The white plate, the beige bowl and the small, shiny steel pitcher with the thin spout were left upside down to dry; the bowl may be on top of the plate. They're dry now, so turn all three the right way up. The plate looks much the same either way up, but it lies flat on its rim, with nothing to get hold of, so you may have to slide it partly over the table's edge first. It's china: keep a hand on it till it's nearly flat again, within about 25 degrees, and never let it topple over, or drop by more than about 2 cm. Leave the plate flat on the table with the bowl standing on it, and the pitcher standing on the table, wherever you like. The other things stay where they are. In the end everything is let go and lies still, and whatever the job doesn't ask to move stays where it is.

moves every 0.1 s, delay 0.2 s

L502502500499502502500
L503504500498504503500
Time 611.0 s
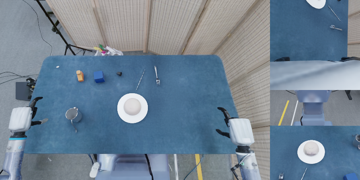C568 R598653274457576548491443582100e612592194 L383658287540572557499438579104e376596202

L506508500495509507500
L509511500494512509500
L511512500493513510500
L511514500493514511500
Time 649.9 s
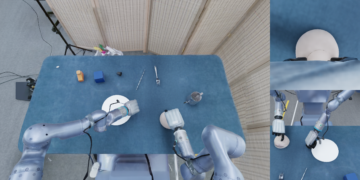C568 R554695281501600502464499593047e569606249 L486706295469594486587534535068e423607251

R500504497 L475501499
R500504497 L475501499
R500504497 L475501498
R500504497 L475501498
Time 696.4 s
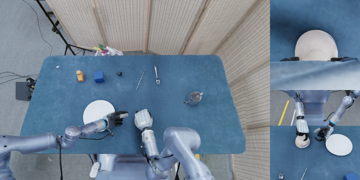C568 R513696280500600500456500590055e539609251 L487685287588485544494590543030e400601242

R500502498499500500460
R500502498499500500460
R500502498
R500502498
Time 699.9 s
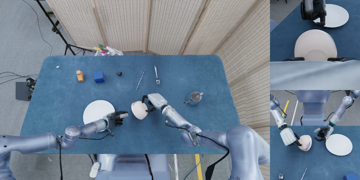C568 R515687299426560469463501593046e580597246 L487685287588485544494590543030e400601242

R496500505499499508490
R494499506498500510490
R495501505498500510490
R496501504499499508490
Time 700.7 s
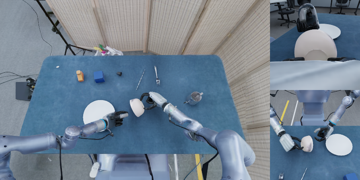C568 R512690302412535466464501593046e578609243 L487685287588485544494590543030e400601242

R499496502
R499496502
R498496502
R499496502
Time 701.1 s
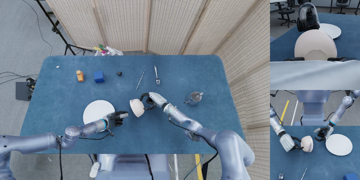C568 R512690302413535466464501593046e578610243 L487685287588485544494590543030e400601242

R500498501
hold
hold
hold
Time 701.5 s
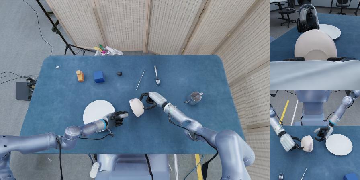C568 R512689302413535466464500593046e578610243 L487685287588485544494590543030e400601242

L507499502
L514497505
L519497506
L517498506
L514499505
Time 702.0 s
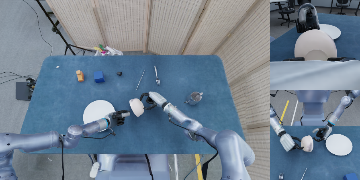C568 R512689302413535466464500593046e578610243 L491684288588484544495590543030e403600244

L510499504
L507499502
L506500502500500500496
L506500503
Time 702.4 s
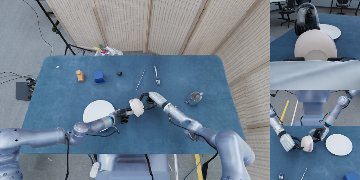C568 R512689302413535466464500593046e578610243 L496683290588484544495590543030e407600247

L507500503
L507500502
L505500501
L502500501
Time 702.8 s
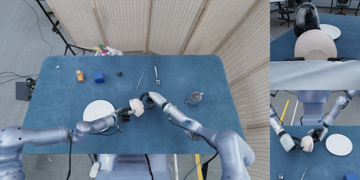C568 R512689302413535466464500593046e578610243 L499682292588484544495590543030e410599249

hold
L500501500500499500471
L500501500500499500471
hold
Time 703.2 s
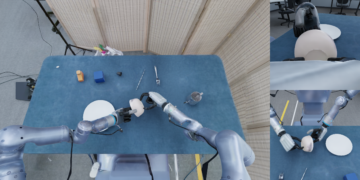C568 R512689302413535466464500593046e578610243 L499682292588484544495590543018e411599249

R502501501
R502501501
R502501501
R502501501
R502501501
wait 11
R502501501500500500540
R502501501500500500540
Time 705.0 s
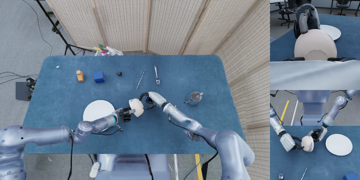C568 R511689302413534466463499593046e578610243 L499683292588484545494590543001e411600249

R501501500500500500540
R496499497500499501525 L495502505
R497499498500499501516 L496502504
R498499499500500500507 L497501502
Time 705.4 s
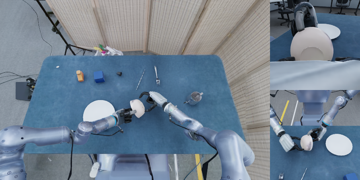C568 R513689303413535466464500593085e578610243 L500682291588484544496590543001e411600249

L498501501
hold
hold
R506497503 L497497499
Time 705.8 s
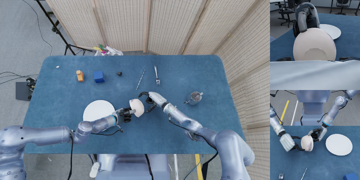C568 R512689302413535466464500593094e578610243 L500682292588484544495590543001e410600249

R513495505 L494494498500501501500
R524491508 L491491498502502504500
R530488508 L491489499504504506500
R525491507 L494491499503504505500
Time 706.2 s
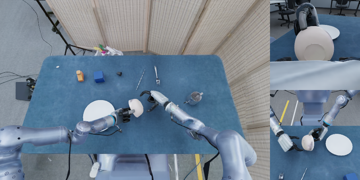C568 R516687304412534466464500593094e579608243 L498681291589485544494590544001e410597249

R524490500 L494492502505504507500
R528486496 L494492502506507510500
R526487497 L495493503506506509500
R524487494 L495492503506506509500
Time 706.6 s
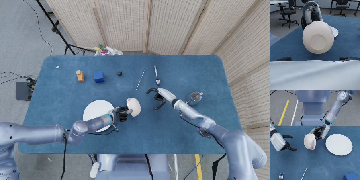C568 R526682306412534466464500593094e583604243 L495678291593492537488586549001e411589251

R527484491 L495493501506507510500
R526486493 L495493504506506509500
R525486492 L495493503506506509500
R527484490 L494492502506507511500
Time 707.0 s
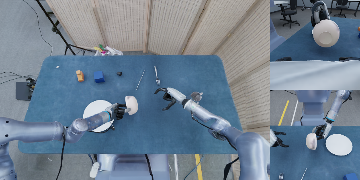C568 R538675303412535466464500593094e588597240 L492675293596503527481578559001e416579253

R526485492 L495492502506506509500
R525485492 L494493502506506509500
R528483491 L491495501506507511500
R526486492 L493494503506505509500
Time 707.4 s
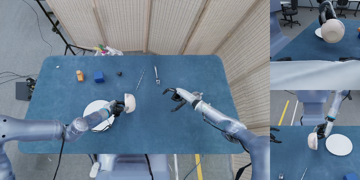C568 R547670300412534466464500593094e592592237 L490672293597513520477571566001e421572253

R525486492 L491496502506506509500
R527484491 L488498499507507511500
R526486493 L489497500506506509500
R525486492 L489498500506506509500
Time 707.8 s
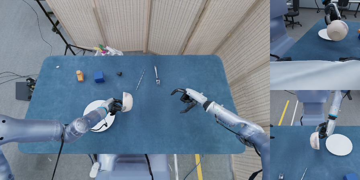C568 R557663297412534466464500593094e595588234 L485671293596526513473562574001e425566253

R528483491 L485498500507507511500
R524487493 L488498500506506509500
R516491494 L488497500507507510500
R513492494 L484498499508509513500
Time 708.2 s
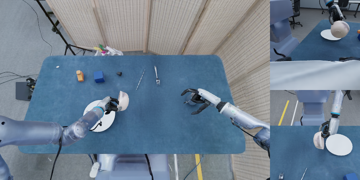C568 R568657294412534466464500593094e598586231 L480670293592539507472551582001e428562252

R510495497 L481498500509509514500
R504499499 L481498501509509514500
L481499499509509514500
L481500497509510514500
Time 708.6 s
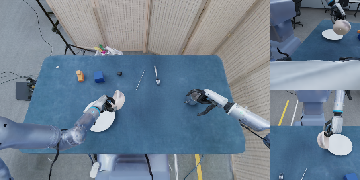C568 R573654293413535466464500593094e599586229 L473670293584554501475536590001e431560252

L480504493509510515500
L478506491509509514500
L478509490509510514500e501519507
L476510492509510515500
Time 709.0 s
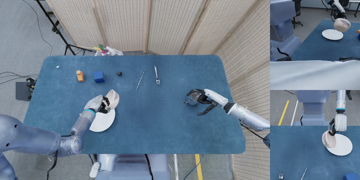C568 R573654293413535466464500593094e599586229 L464671291571571499482519596001e434562252

L476510491508509514500
L476510490508509514500
L476511486509509514500
L477512483509509514500
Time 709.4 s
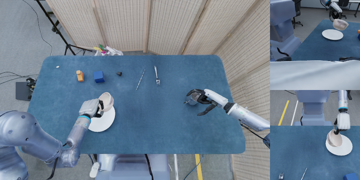C568 R573654292413535466464500593094e599586229 L454674288554584500493504600001e435571255

L480515483508509514500
L483516486508509514500
L486518488508510514500
L488520488508510514500
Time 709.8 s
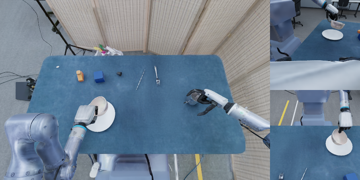C568 R573654292413535466464500593094e599586229 L445679282535594506507491599001e438588257

L489520489508509513500
L488520489508509513500
L489522490507508512500e494539484
L492522491505506509500e491531485
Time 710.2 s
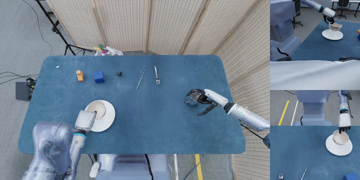C568 R573654292413535466464500593094e599586229 L439686278516598514523482596001e440606253

L497514494503502503500
L499512497
L500512500
L499512499
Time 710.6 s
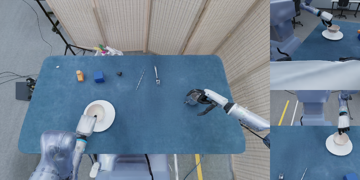C568 R573654292413535466464500593094e599586229 L437694276507598520532479592001e438618248

L499510499e487504497
L499509499e485503497
L500505499500500499500
L500505499
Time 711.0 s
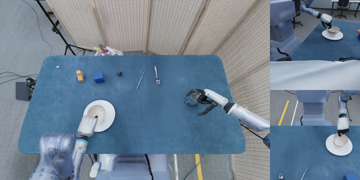C568 R573654292413535466464500593094e599586229 L436698276506598520532479592001e436620247

L501506500
L501508499e489502497
L500505499e486501498
hold
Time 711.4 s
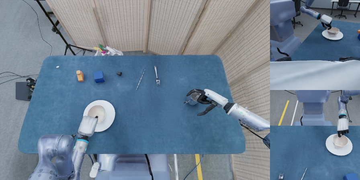C568 R573654292413535466464500593094e599586229 L437700276506598521533479592001e434622246

hold
hold
hold
L501500500500500500536
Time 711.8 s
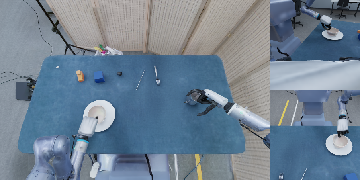C568 R573654292413535466464500593094e599586229 L436701276507598520533479592001e431622245

L501500500500500500536
L500500500500500500519
L500500500500500500505
hold
hold
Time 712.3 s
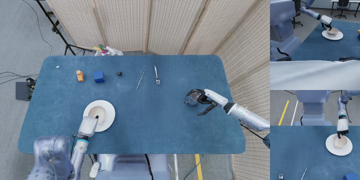C568 R573654292413535466464500593094e599586229 L436701276507598520532479592030e431622245

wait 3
L500494499
L499488498
L497477498500500500505
L494468498500500500505e485481509
L484464506501500500514e477473511
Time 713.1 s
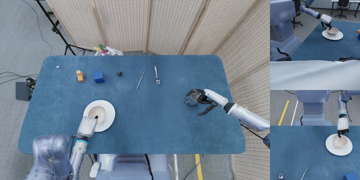C568 R573654292413535466464500593094e599586229 L436698275507598520532479592030e430620246

L475465512501499499513
L466466517501500501521
L464467520500500501517
L462467520500500501522e471451503
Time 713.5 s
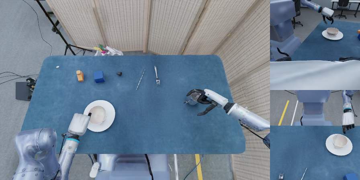C568 R573654292413535466464500593094e599586229 L429684277507598520532479592045e423609250

L462467520500500501517e471449499
L458468514500500501521
L458468510500500501516
L458469504500500501518
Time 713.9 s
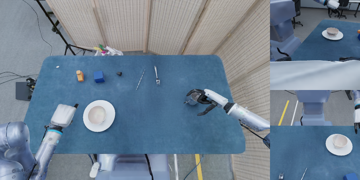C568 R573654292413535466464500593094e599586229 L414671285508598520532479592071e413590252

L458469501501500501513
L467478499500500501511e484475487
L477486499500500501507e488482490
L489493499
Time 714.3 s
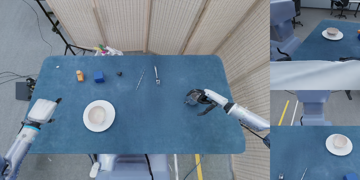C568 R573654292413535466464500593094e599586229 L397658287507598520533478592092e407576248

L495498498
hold
hold
hold
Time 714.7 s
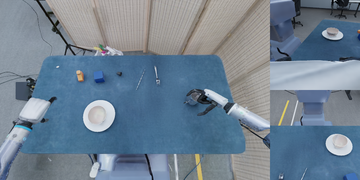C568 R573654292413535466464500593094e599586229 L394656287507598521533478592094e405573246

hold
hold
hold
hold
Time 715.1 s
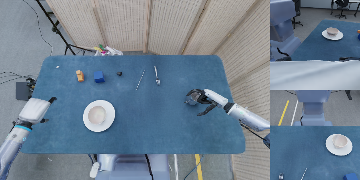C568 R573654292413535466464500593094e599586229 L394656286507598520533478592094e404573246

hold
hold
hold
hold
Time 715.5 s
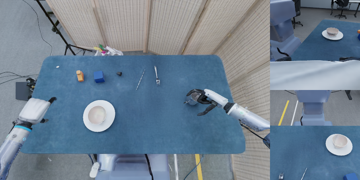C568 R573654292413535466464500593094e599586229 L394656286507598520533478592094e404573246

hold
hold
hold
hold
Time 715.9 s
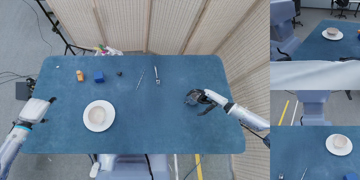C568 R573654292413535466464500593094e599586229 L394656286507598520533478592094e404573246

done
